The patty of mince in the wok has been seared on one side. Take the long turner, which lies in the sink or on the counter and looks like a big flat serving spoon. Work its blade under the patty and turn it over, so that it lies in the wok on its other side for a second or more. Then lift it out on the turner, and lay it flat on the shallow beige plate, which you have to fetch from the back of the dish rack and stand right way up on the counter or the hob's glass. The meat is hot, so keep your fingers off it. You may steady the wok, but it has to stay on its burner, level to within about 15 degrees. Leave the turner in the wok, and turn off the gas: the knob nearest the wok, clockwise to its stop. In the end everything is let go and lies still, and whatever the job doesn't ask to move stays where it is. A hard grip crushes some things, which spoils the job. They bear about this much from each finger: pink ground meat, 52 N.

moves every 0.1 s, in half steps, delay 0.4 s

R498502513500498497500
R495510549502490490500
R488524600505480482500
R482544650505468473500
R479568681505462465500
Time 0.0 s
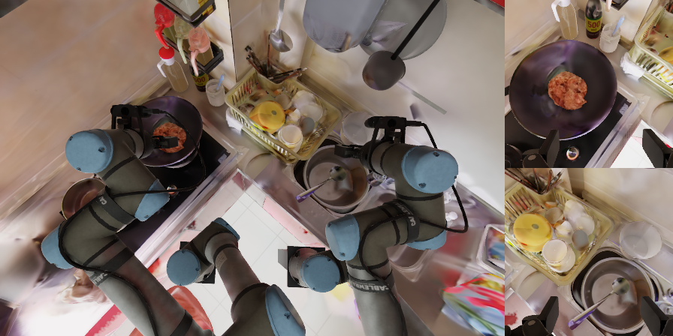C573 R576668317500587549600502497087 L431670324502588547600499499087

R478592698504456458500
R478612700504454455500
R480634693500454453500
R482644675498456455500
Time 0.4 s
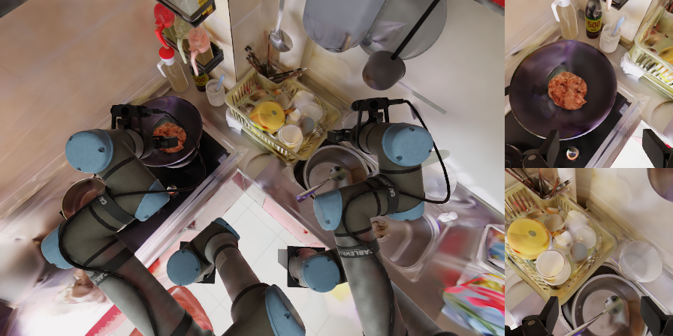C573 R574673337504586551599489511087 L431670324502588547600499499087

R487644648498460458500
R490632617499464465500
R494608583498474472500
R496570548499484482500
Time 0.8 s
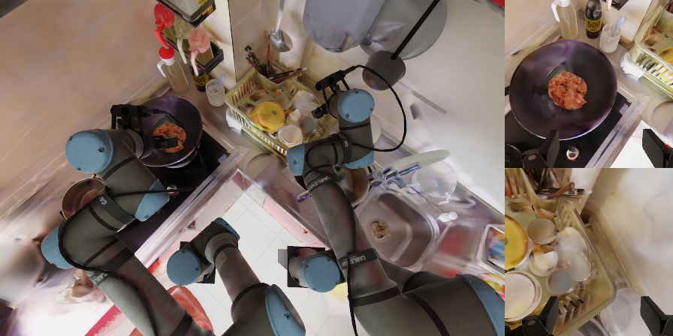C573 R570694372512583555585462537087 L431670324502588547600499499087

R498532521500494492500
R500508506
hold
hold
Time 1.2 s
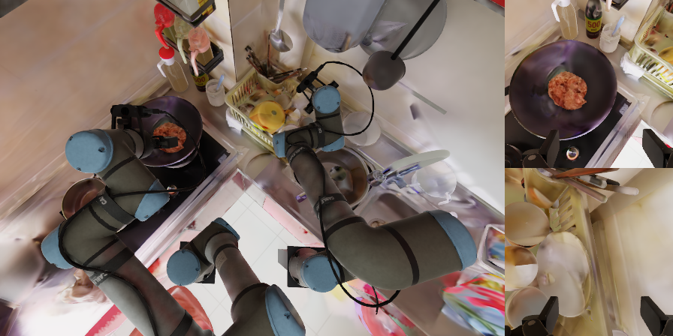C573 R569717393518580557565447554087 L431670324502588547600499499087

hold
hold
hold
hold
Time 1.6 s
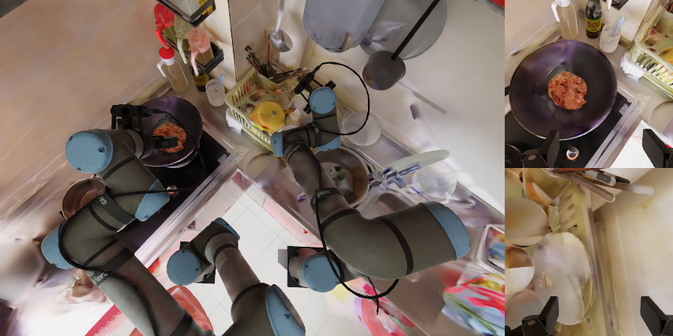C573 R569719394519579558563445554087 L431670324502588547600499499087

R500502500499500501460
R501502501499500501460
R501504501496502501460
R501502504499502501460
R501504504497502503469
R501504504499502501477
R501504501497502503490
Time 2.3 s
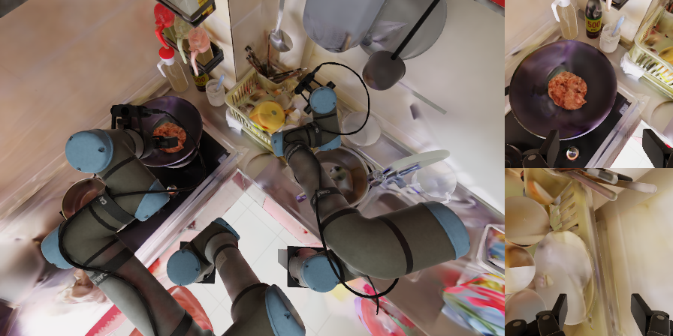C573 R569720394519580557564446555071 L431670324502588547600499499087

R501504501
R500504503
R501504504499502501500
R501504504
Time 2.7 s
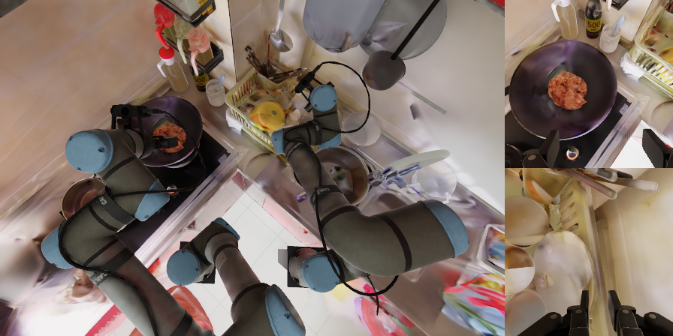C573 R569720395519581556565447555024 L431670324502588547600499499087

R501504504497502503500
R501504501
R503504503497502503500
R501504501
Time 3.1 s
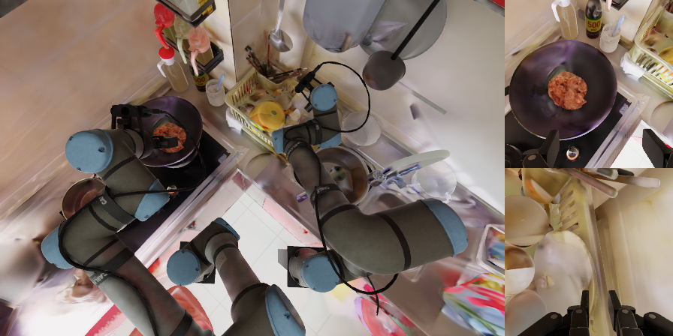C573 R569721395518581555566448555024 L431670324502588547600499499087

R501504504497502503500
R500504503
R501504504497502503500
R501504501
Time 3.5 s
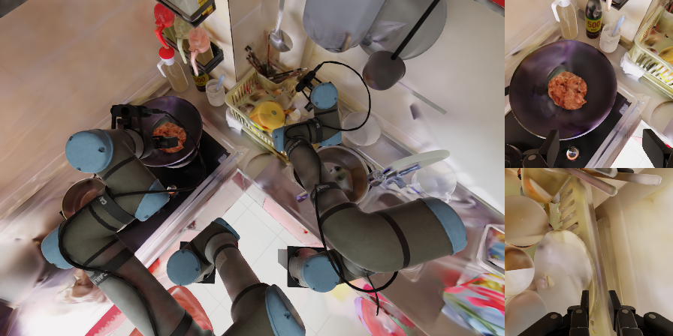C573 R570722396518582554567450555024 L431670324502588547600499499087

R503504503
R501504501499502501500
R501504501
R500502503
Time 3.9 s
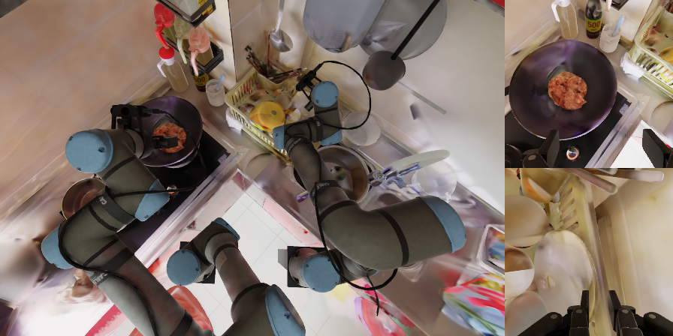C573 R570723396517583552568451555024 L431670324502588547600499499087

R501504504
R501504504
R501504504
R500502503
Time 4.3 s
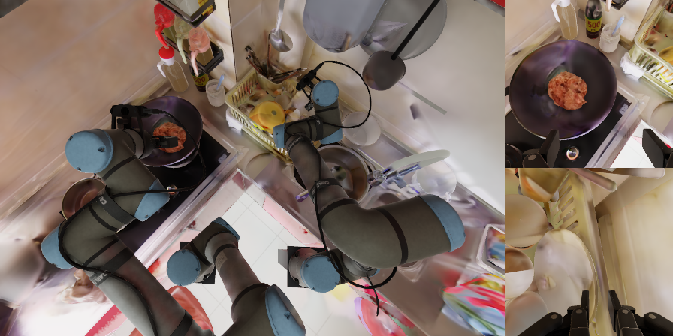C573 R570724396517584552568452555024 L431670324502588547600499499087

R501504504
R501502504
R501504504
R500502503
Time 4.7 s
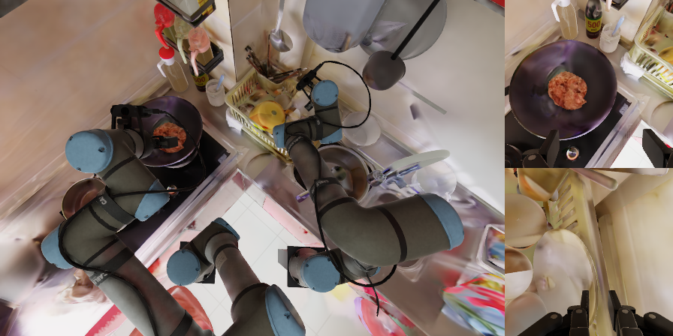C573 R570725397517584551568452555024 L431670324502588547600499499087

R500504503
R501504504
R501504504
R501504504
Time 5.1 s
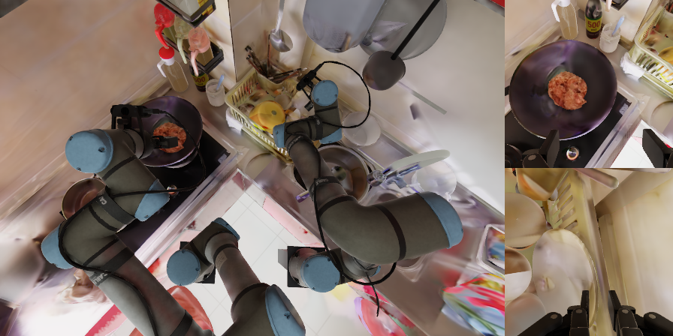C573 R570725397517584551568452555024 L431670324502588547600499499087

R500502503
R501504504
R500502503
R501502504
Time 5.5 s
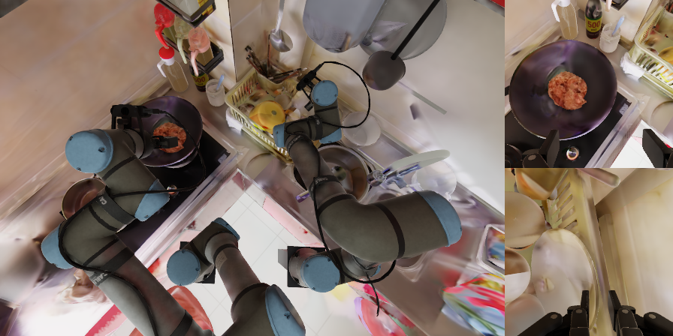C573 R571726398517584551568452555024 L431670324502588547600499499087

R500502503
R500502506
R501504504
R501504504
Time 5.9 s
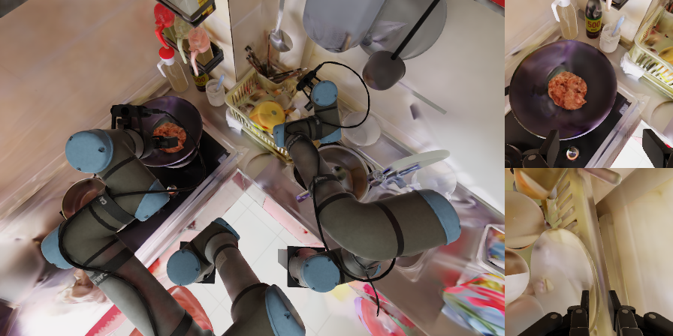C573 R571727398517584551568452555024 L431670324502588547600499499087

R500504503
R500504503
R500502503
R501504504
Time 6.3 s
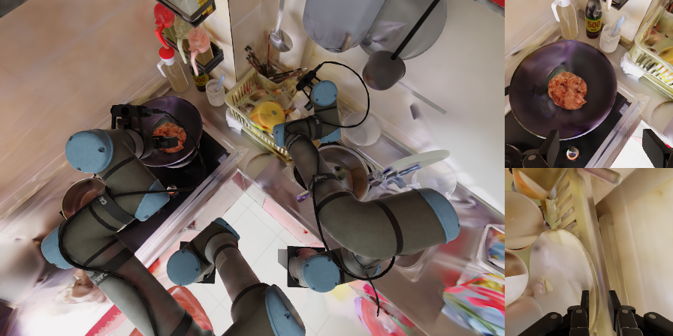C573 R571728399517584552568452555024 L431670324502588547600499499087

hold
hold
hold
hold
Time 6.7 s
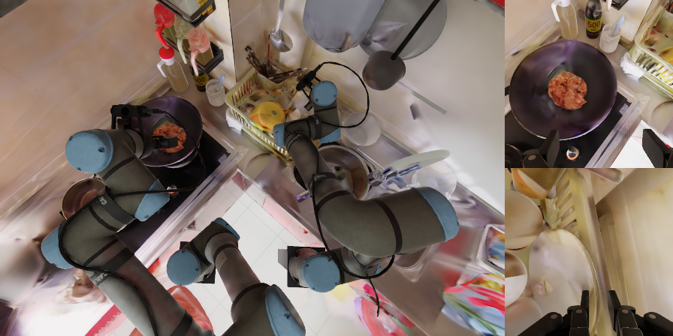C573 R571728399517584551568452555024 L431670324502588547600499499087

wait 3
R500500500500500500476
R500500500500500500476
R500500500500500500476
R500500500500500500492
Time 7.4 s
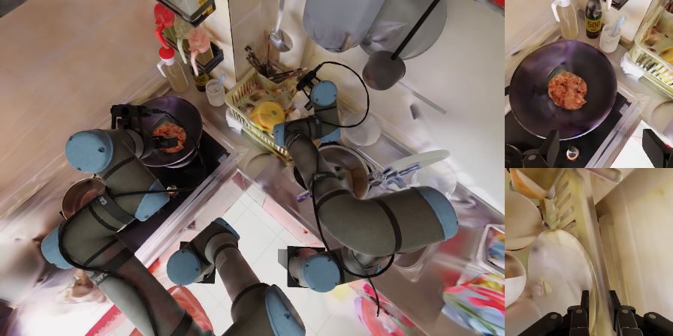C573 R571729400517584552569452555024 L431670324502588547600499499087

hold
hold
hold
hold
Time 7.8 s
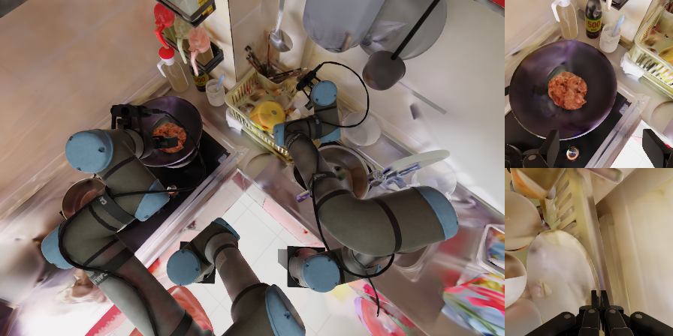C573 R571729400517584552569452555004 L431670324502588547600499499087

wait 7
R500476500503500497496
R500450500506500494496
R499426499512500492496
R494422497513500490496
R488414487514500489496
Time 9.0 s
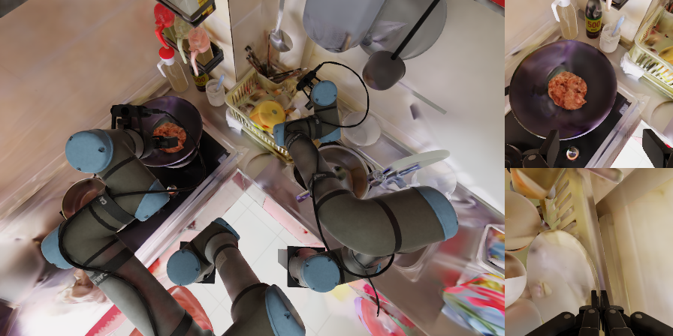C573 R571729400517584552569452555004 L431670324502588547600499499087

R481408480514500486496
R471404467514500486496
R464408460514500486496
R449418444512500492496
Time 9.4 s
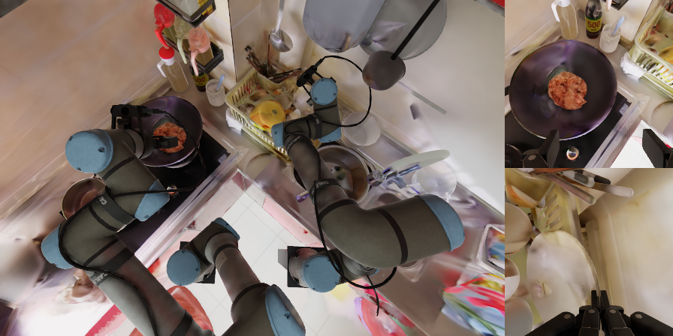C573 R571718400521580556566446552004 L431670324502588547600499499087

R438430432509500495496
R432438423
R432440423504498496496
R457462449
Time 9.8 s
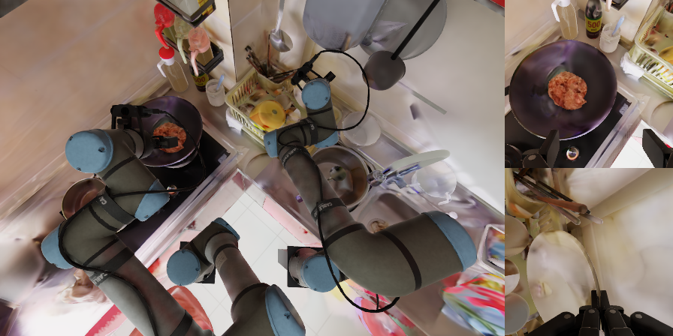C573 R566699393529572564561435546004 L431670324502588547600499499087

R479484478
hold
hold
hold
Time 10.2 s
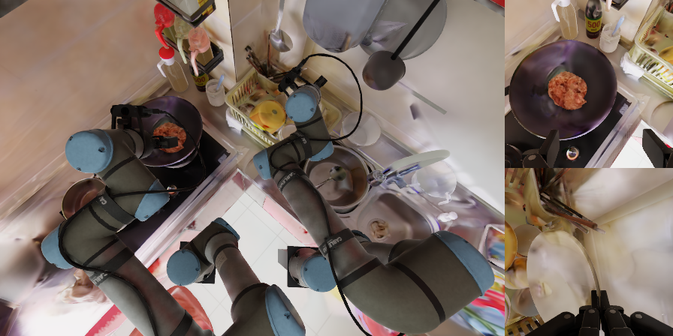C573 R554688381530568566559432544004 L431670324502588547600499499087

R499502499500502503496
R494504497500504506496
R487506493503506511496
R480506488504506516496
R475508482507510521496
R471510481507512524496
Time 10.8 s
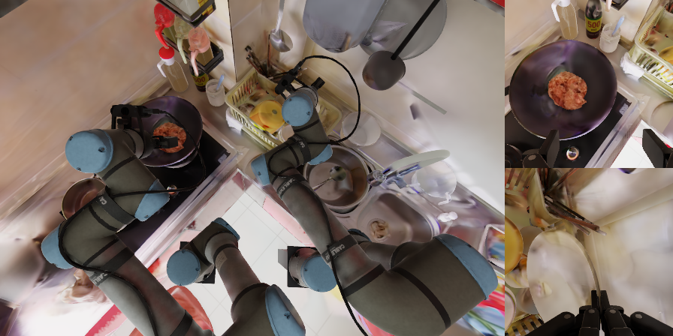C573 R553687379530568567559432543004 L431670324502588547600499499087

R465512478509516530496
R461514474508516534496
R457516469508520537496
R454518466506522541496
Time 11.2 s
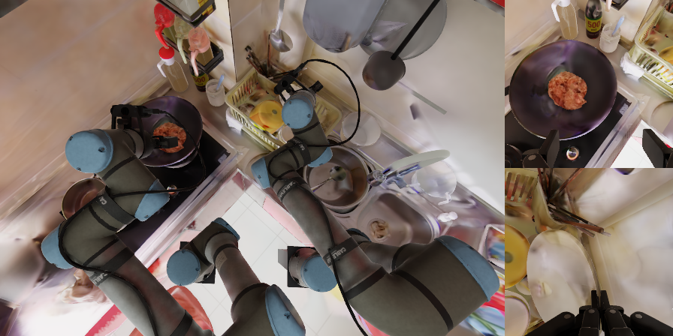C573 R550688377527570567568437538004 L431670324502588547600499499087

R451520463506524544496
R450520459506524547496
R447520456505526548496
R447520453500528550496
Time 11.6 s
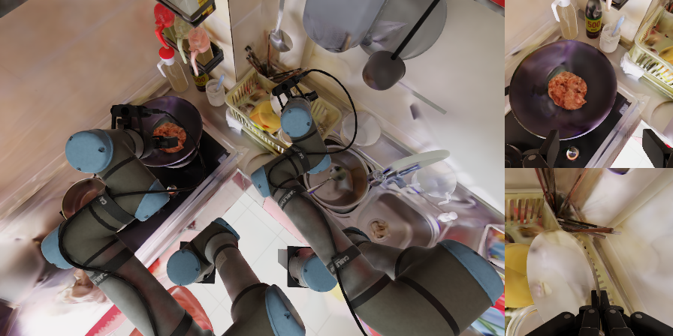C573 R543691372519571567584452526004 L431670324502588547600499499087

R449522452499528551496
R449522449496528551496
R447524448496528551496
R449522446493530551496
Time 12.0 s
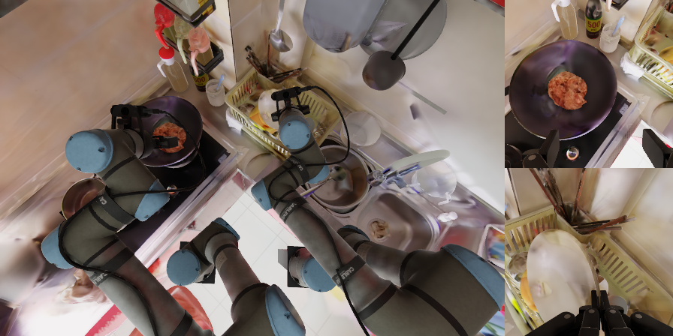C573 R534695365509573567597479510004 L431670324502588547600499499087

R450522445490530551496
R453520445489530549496
R453522445488528548496
R456522445486528546496
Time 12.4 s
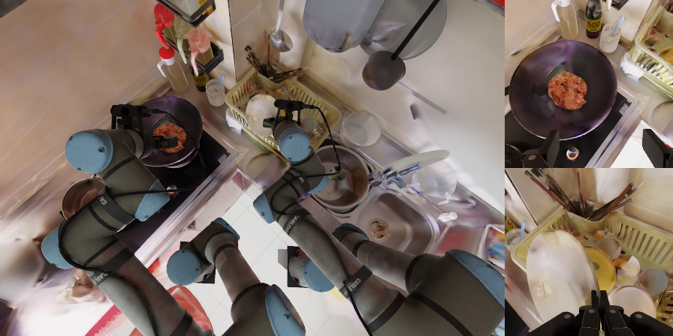C573 R524699356497576565599511492004 L431670324502588547600499499087

R460520447485528545496
R463518447483526541496
R466518450484524538496
R469516453484522535496
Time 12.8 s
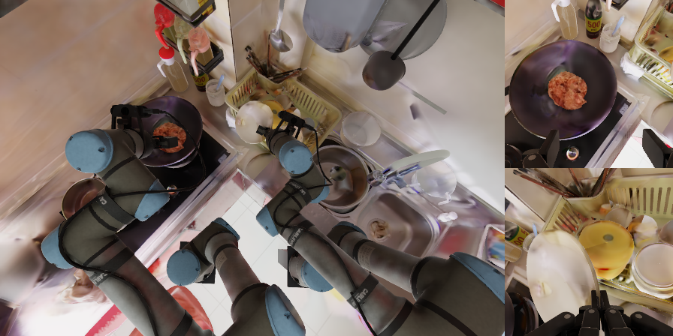C573 R517703347486577562590536475004 L431670324502588547600499499087

R473514457484520532496
R475512460485518528496
R480512464487516524496
R482510470488514520496
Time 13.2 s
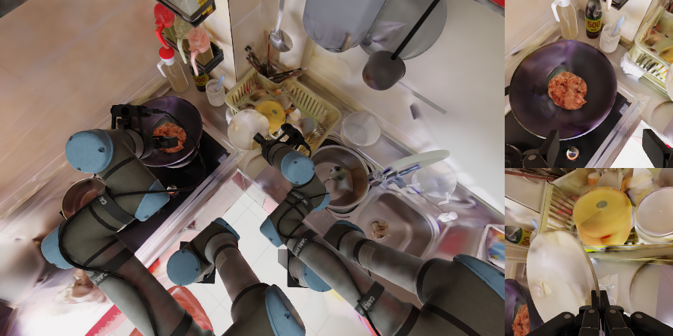C573 R509707337475579556569556454004 L431670324502588547600499499087

R486508477490510515496
R491506481491508511496
R493504487496504507496
R496502493
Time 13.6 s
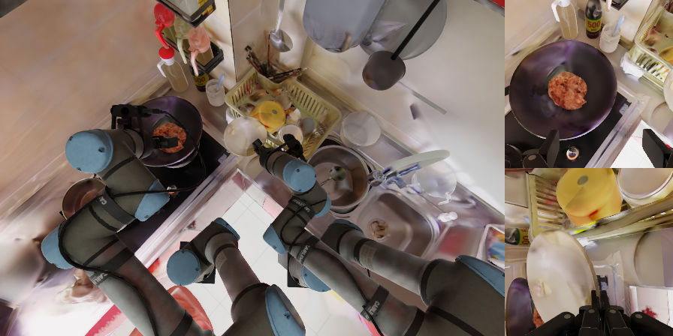C573 R506709331468579553554561442004 L431670324502588547600499499087

hold
hold
hold
hold
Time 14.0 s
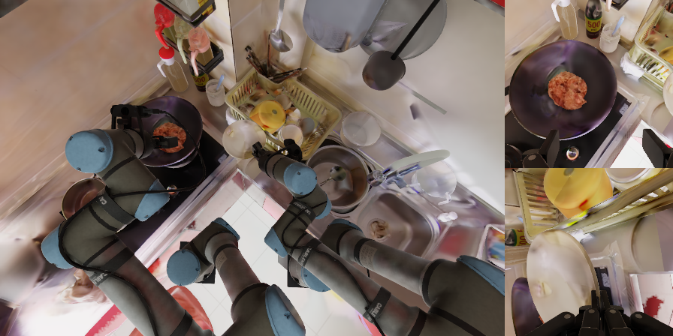C573 R504710327465579550546562436004 L431670324502588547600499499087

R499504501
R493520507
R486544514
R480572519
R478590521
R481606521
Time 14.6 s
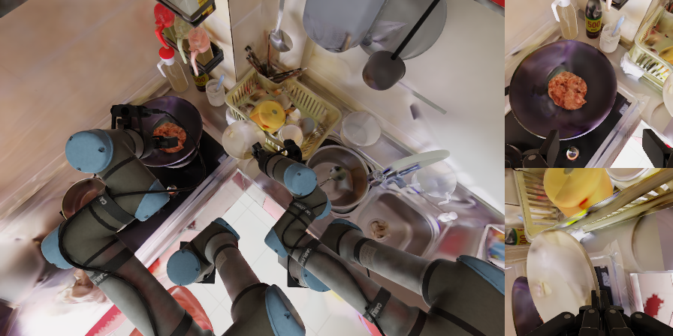C573 R503710327464578551546562436004 L431670324502588547600499499087

R487616515
R496622510
R503620500
R511616495
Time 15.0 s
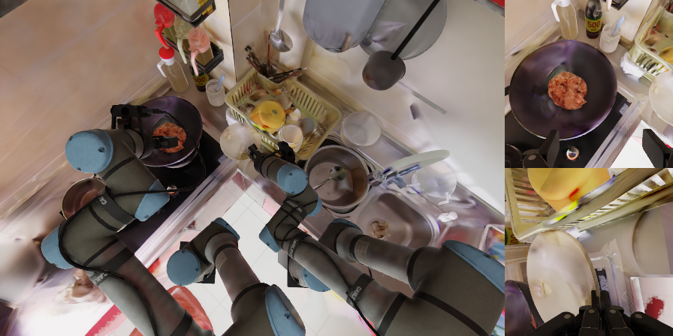C573 R499723330464578551546562436004 L431670324502588547600499499087

R519606488
R524594485
R527578482
R524562482
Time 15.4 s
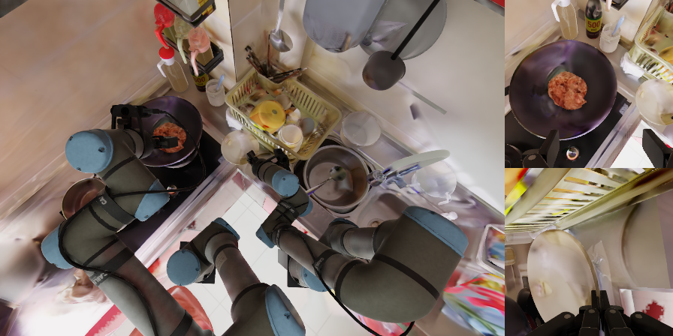C573 R498745332464578551546562436004 L431670324502588547600499499087

R520544483
R513526490
R507512496
R503504500
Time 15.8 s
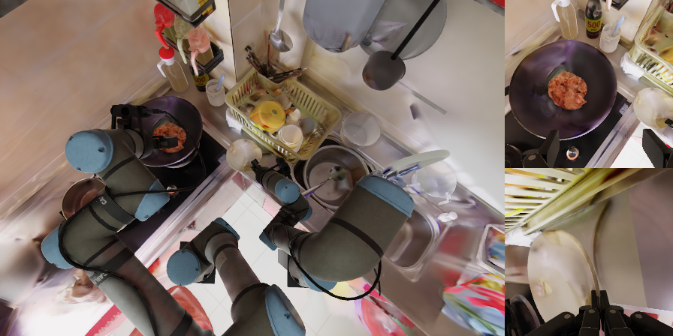C573 R502759329464578551546562436004 L431670324502588547600499499087

hold
hold
hold
R501502501
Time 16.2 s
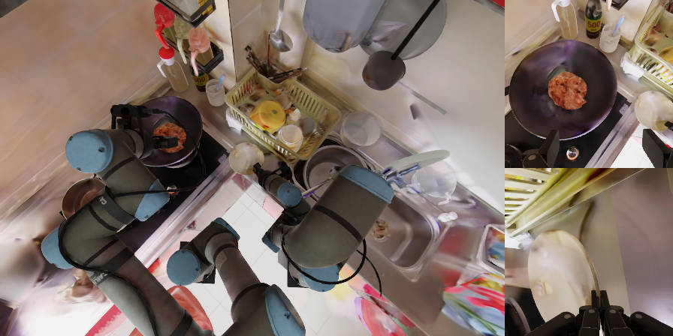C573 R504765327464579550546562436004 L431670324502588547600499499087

R503502503
R503504503
R501504504
R501504504
R501502504
R501502504
R501502504
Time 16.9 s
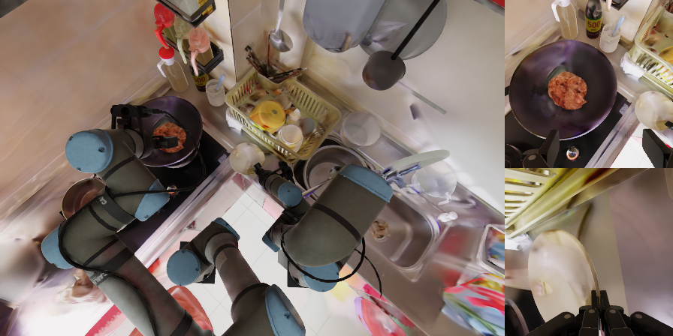C573 R505766327464579550546562436004 L431670324502588547600499499087

R501502504
R501502504
R501502504
R501504504
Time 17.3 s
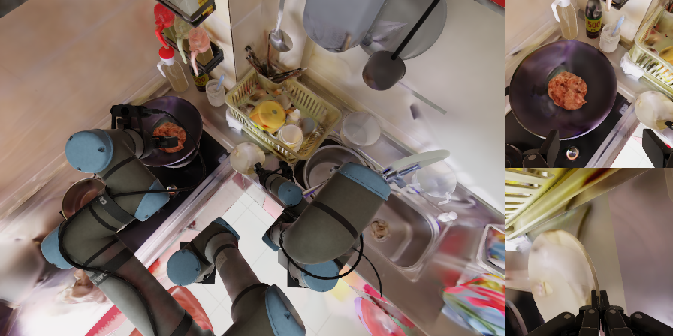C573 R506767328464579550546562436004 L431670324502588547600499499087

R501504504
R501504504
R501502504
hold
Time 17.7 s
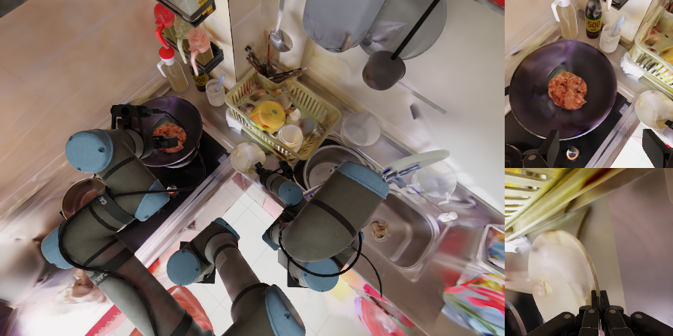C573 R506767329464579550546562436004 L431670324502588547600499499087

R500502503
R501504501
R501504501
R500504500
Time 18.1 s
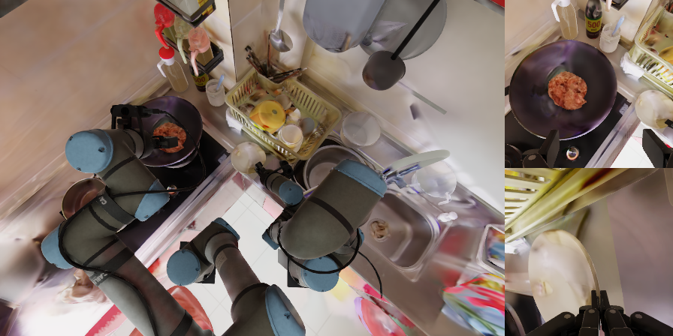C573 R506768329464579550546562436004 L431670324502588547600499499087

R499504501
R500506500
R500504500
R500504500
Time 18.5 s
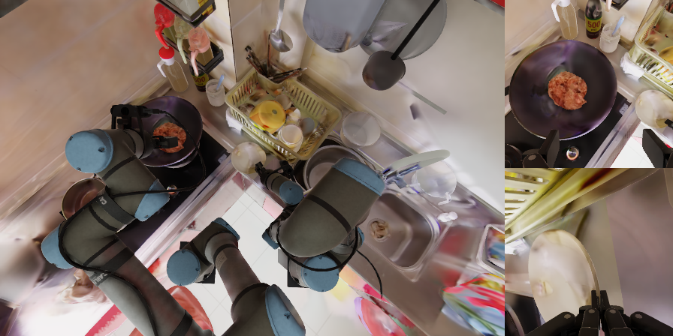C573 R507768329464579550546562436004 L431670324502588547600499499087

R500506500
R500506500
R500506500
R500506500
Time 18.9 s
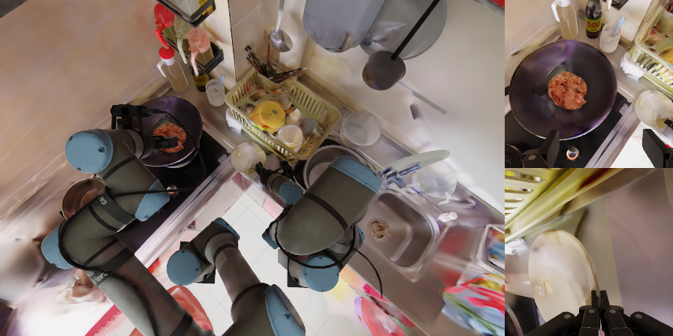C573 R507769329464579551546562436004 L431670324502588547600499499087

R500508500
R500506500
R500500500
hold
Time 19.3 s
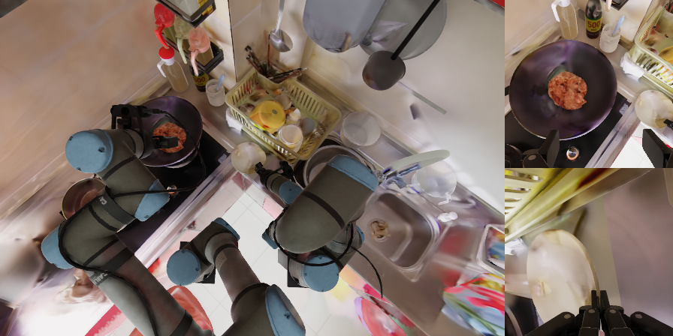C573 R507770329464579551546562436004 L431670324502588547600499499087

R500498500
hold
hold
hold
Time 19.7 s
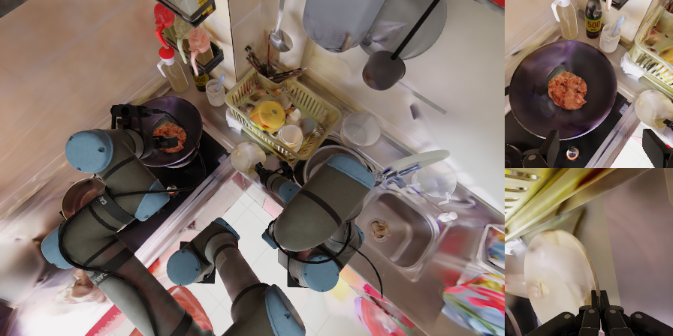C573 R507770329464578551546562436004 L431670324502588547600499499087

hold
R499498501501500501518
R499500501501500501518
R500500500501500501518
